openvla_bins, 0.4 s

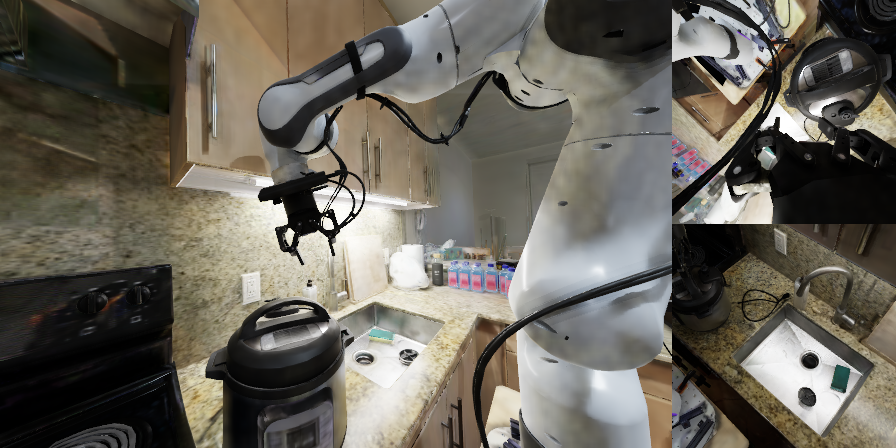R -42 81 464, 31 95 0, -95 31 -1, 67. Camera 582, -3 -100 2

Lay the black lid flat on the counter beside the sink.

105 135 112 158 205 135 209
